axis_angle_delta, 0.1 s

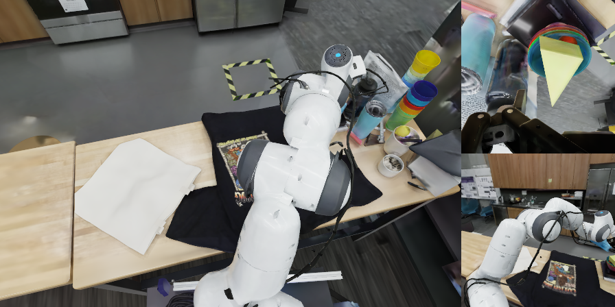R 685 -436 261, 37 -35 -86, 67 74 -2, 88. Camera 3 42 1092, 48 -6 -88, -12 -99 0

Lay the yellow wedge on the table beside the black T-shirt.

position: 4.1 -3.9 -4.3; rotation: -0.11 -0.66 -0.74 2.3
